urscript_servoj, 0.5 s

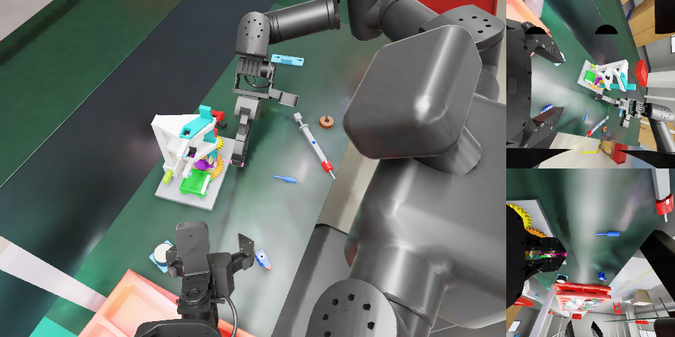R joints -71 -51 86 -75 59 -69 -3, 385 -119 75, -14 69 -71, -16 69 71, 13. L joints -58 101 -73 -154 77 31 1, 296 137 191, 40 -58 -71, -82 -57 0, 108. Camera 101 321 886, 25 -46 -85, -88 -47 0
servoj([-1.2314, -0.8825, 1.5068, -1.3079, 1.0216, -1.1998, -0.0515]) # right
rq_move(225) # right
servoj([-1.0140, 1.7583, -1.2673, -2.6808, 1.3465, 0.5455, 0.0158]) # left
rq_move(0) # left

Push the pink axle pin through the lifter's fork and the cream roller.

servoj([-1.2388, -0.8450, 1.5090, -1.2522, 1.0434, -1.2214, -0.0847]) # right
rq_move(255) # right
